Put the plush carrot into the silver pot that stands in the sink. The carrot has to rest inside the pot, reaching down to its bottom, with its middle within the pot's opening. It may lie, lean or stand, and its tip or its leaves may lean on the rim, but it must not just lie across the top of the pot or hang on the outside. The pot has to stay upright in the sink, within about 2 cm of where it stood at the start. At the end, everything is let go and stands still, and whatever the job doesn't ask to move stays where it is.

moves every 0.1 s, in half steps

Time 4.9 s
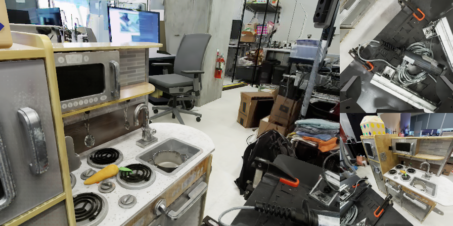C520 R563497330497600502599503510085

R484512509
R469524517
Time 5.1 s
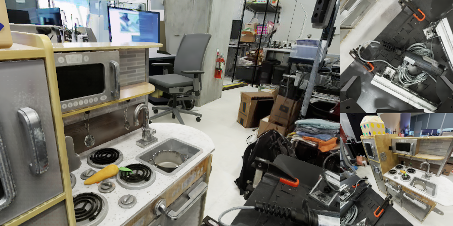C520 R561498331497600502599503510085

R435550536500506502500
R415568545500510502500
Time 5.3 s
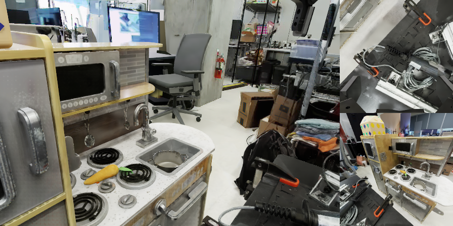C520 R555502335496600503600504508085

R394588555498518504500
R388594558498522504500
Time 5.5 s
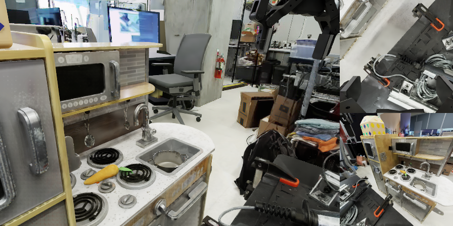C520 R546510340495600503600505502085

R382598562498532506500
R382598562500536508500
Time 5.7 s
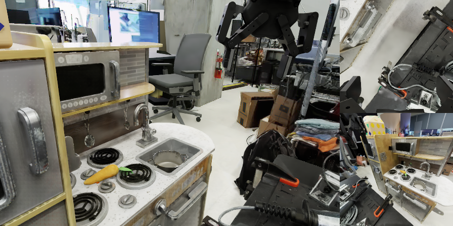C520 R535518346493600503599507492085

R382598564500542510500
R384598564498544510500
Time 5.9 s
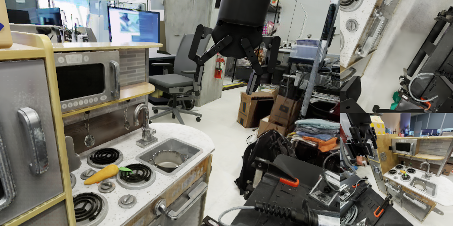C520 R525527352490599505597510480085

R382598564498548510500
R384600562498548510500
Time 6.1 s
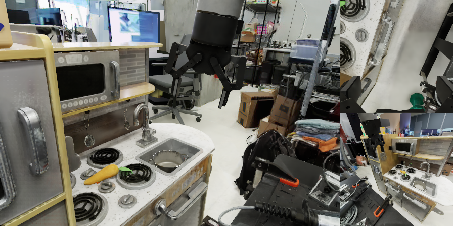C520 R514535358488599506593513465085

R384600562500550512500
R386602562500550512500
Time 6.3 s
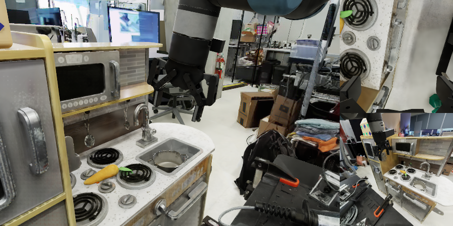C520 R504544364485599509586517451085

R388604562500548512500
R388606562498546510500
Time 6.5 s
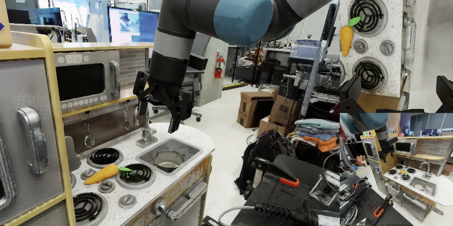C520 R493553370483598511577520439085

R392608560498542508500
R392610560498540508500
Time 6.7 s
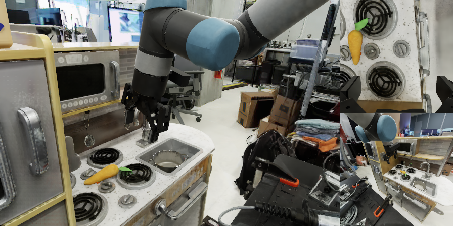C520 R483562375482597513567522429085

R396614559500534506500
R398616559500530506500
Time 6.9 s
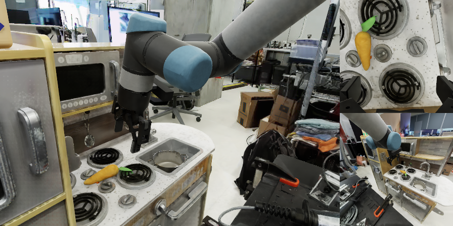C520 R474572381481597515559524423085

R410614553500522504500
R421608547500516504500
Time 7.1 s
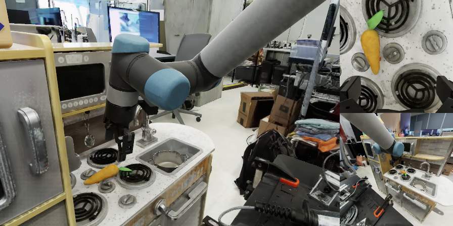C520 R466581386480597517553525419085

R447584532500508500500
R465564521
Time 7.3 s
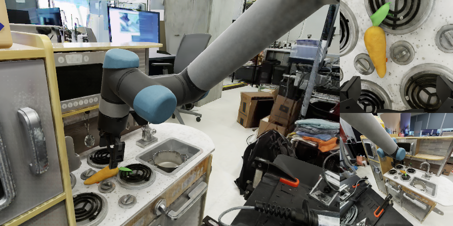C520 R461588389480596518551525418085

R486534506
R496520502
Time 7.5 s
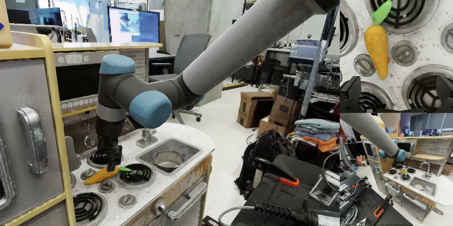C520 R459591390481596518551525418085

R502508496
R502506496
R502506496
R504506498
R502506498
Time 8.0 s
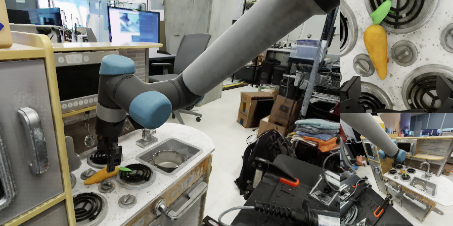C520 R459591390481597518551525418085

R502504498
R502504498
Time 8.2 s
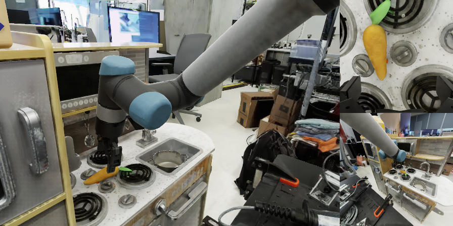C520 R459592390481597518551525418085

hold
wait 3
R501506518498498498500
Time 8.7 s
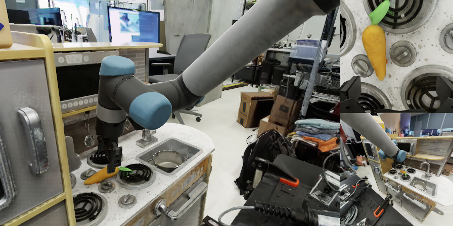C520 R459592390481597517551525418085

R501510534496498496500
R500524562488494486500
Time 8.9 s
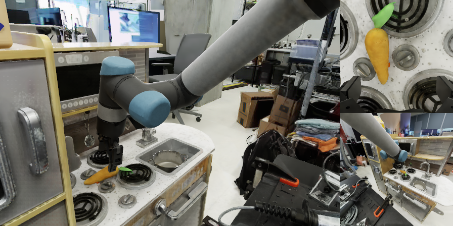C520 R460593393483597515552522418085

R500534574481492477500
R499552578479492477484
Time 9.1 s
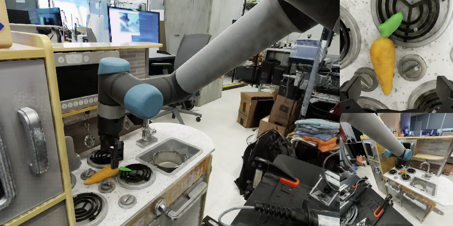C520 R460597400490599509556513418084

R500562568483494481484
R499566544492496490476
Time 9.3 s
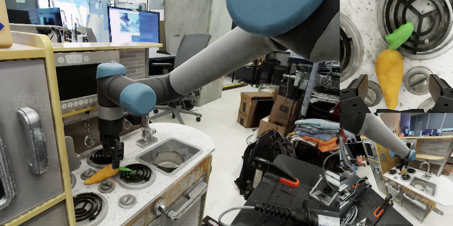C520 R460602405496600504558506419069

R497562526498498496490
R498546508500500502491
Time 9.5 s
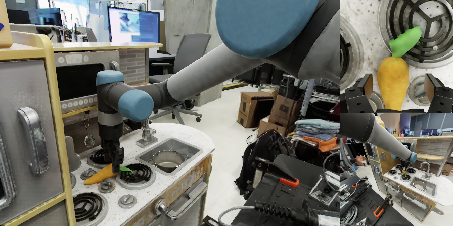C520 R459608407497600503558505419059

R498534508
R498518506
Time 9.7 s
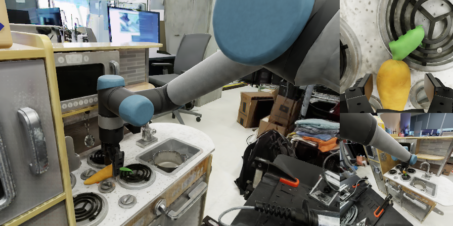C520 R459611407496600503558505419059

R498514504
R498504504502500500460
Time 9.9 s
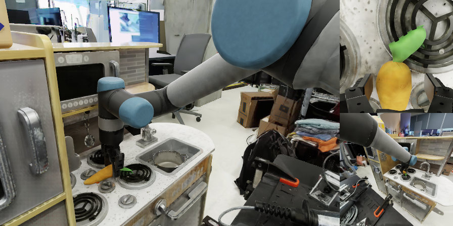C520 R459612407496600503558505419058

R498500504502500500460
R500500502500500500460
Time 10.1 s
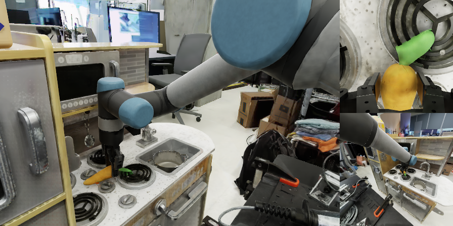C520 R459612407496600504558505419036

R498500502500500500460
R498500502500500500470
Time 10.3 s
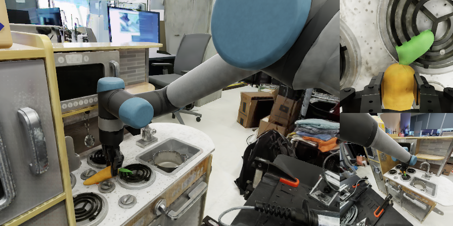C520 R459612407496600503558505419031

R498500502500500500469
R500500500500500500469
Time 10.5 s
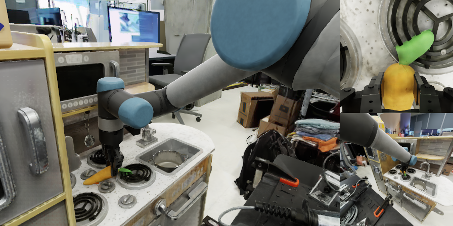C520 R459612407496600504558505419031

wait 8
R504480498
R506462494
R532430495
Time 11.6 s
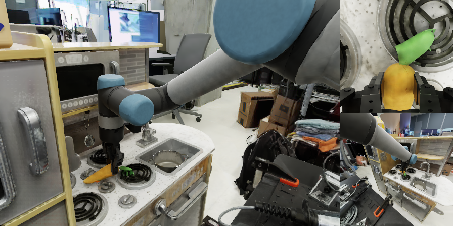C520 R460608407497600503558505419031

R552412500502500498490
R591416529508500492490
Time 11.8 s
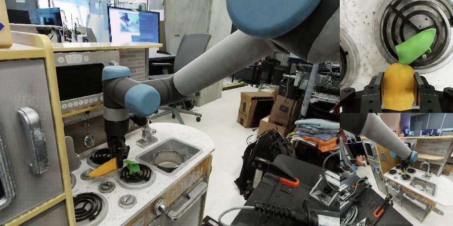C520 R466601407498600504558504419031

R610434556513500484490
R627462584517500477490
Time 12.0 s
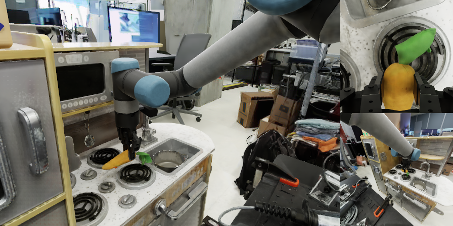C520 R476597412503600508559504419031

R623472594519500475490
R619488602517500477490
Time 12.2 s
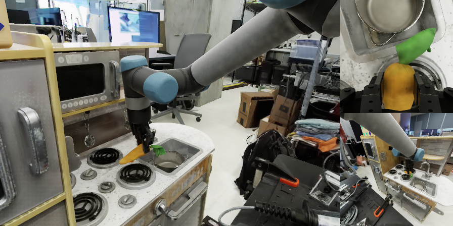C520 R487595421511598514559504419031

R615494606517500479490
R601504599512500486490
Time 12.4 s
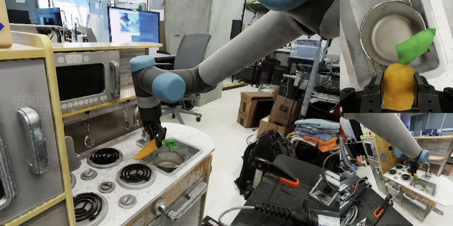C520 R497595430517597518559505420031

R589512589510500490490
R562514566504500496490
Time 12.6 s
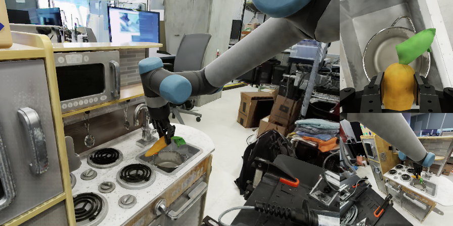C520 R505596437520596520560505420031

R546514549
R521508523
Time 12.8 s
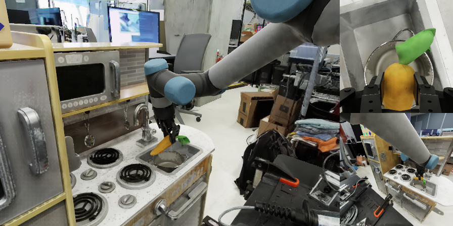C520 R508597441520596521560505420031

R508504510
R500500502
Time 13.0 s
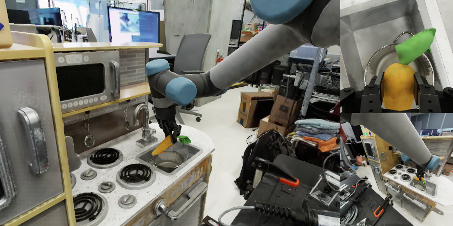C520 R509598442520596521560505420031

hold
R512510510502500498490
R525520517
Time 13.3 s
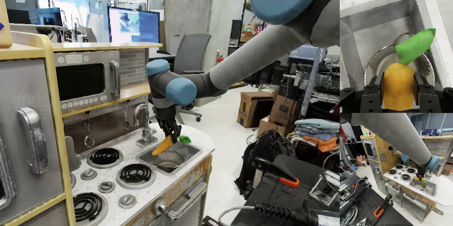C520 R510598443521595521560505420031

R531544521508500490490
R527560517509500484490
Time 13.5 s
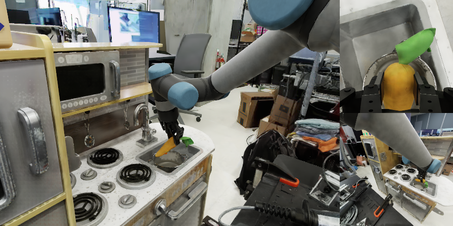C520 R512602444524594523560505420031

R514578508511500482490
R506580504510500486490
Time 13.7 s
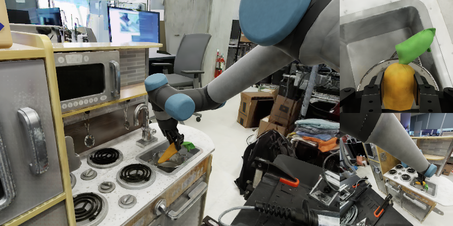C520 R514609445529592526560504420031

R500570500506500492490
R500554500
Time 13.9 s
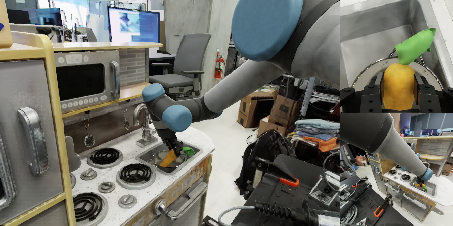C520 R514615445531591528560504420031

R500536500
R498530500
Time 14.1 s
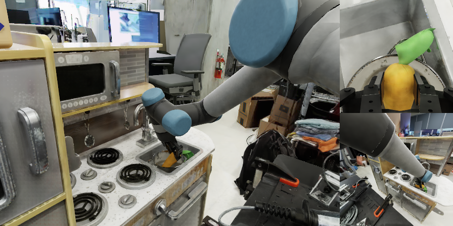C520 R514618445531591528560504420031

R498516500
R498508500
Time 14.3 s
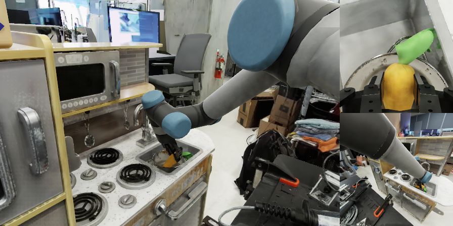C520 R514620445531591528560504420031

hold
hold
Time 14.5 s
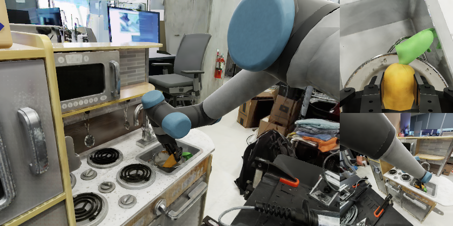C520 R514620445531591528560504420031

R498500500502500500523
R498500500502500500523
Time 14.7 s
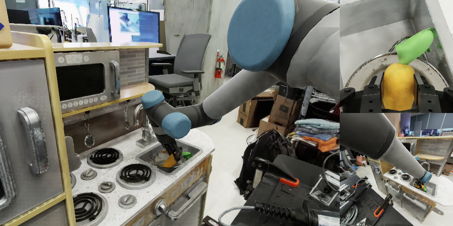C520 R514620445531591529560504420035

R500500498500500500523
R500500498498500500515
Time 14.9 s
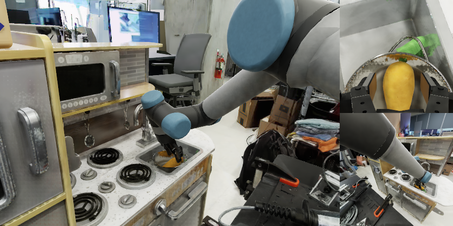C520 R514620445531591528560504420052

R496486494
R492470492
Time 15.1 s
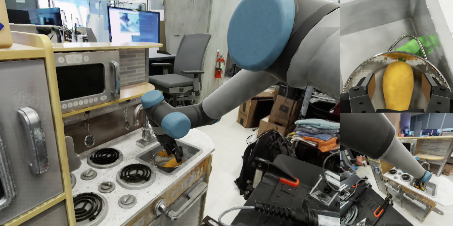C520 R513619445531591528560504420054

R483434479
R475406471
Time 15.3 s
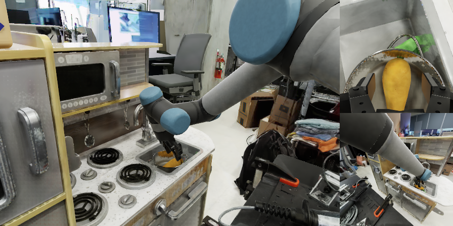C520 R512614443531591528560504420054

R471378463502500502524
R473372461502500502524
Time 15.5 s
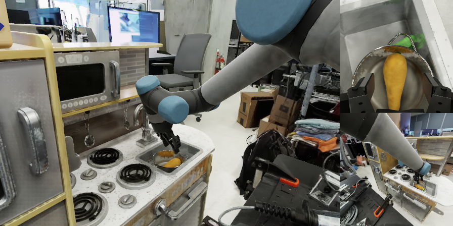C520 R509604439531591528560504420062

R481392467502500500530
R487418474500500500517
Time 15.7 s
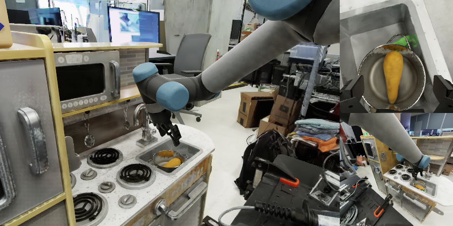C520 R508595436531591528560504420082

R496458488500500500507
R498476496
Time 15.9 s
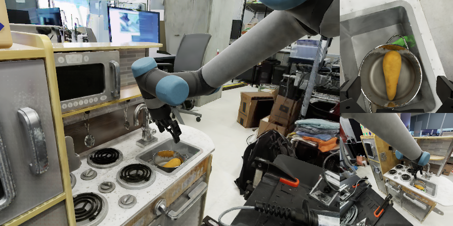C520 R508592435531591528560504420085

R498490500
R498490500
R498492500
R500492502
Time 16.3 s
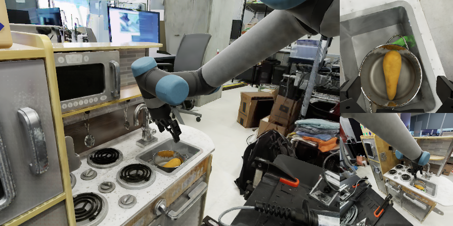C520 R507592435531591528560504420085

R500494500
R500494500
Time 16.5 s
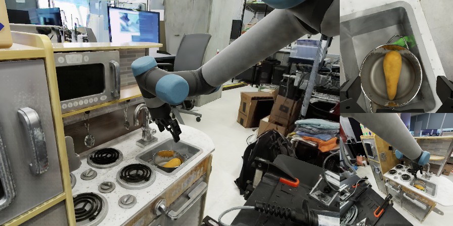C520 R507591435531591528560504420085

hold
hold
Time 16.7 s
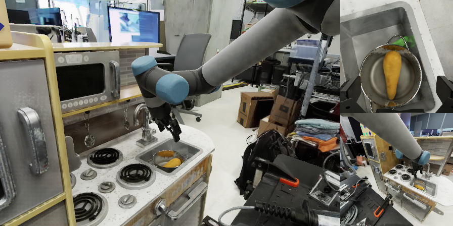C520 R507591435531591528560504420085

hold
hold
